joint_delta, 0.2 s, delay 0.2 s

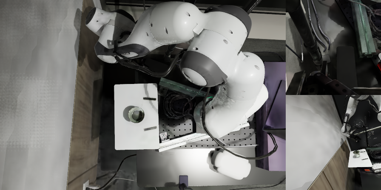R joints -51 20 18 -124 -16 98 -4, 272 -234 147, -66 24 -71, 34 94 0, 89. Camera 307 88 1312, 0 -13 -99, -100 -2 0

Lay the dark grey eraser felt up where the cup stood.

done
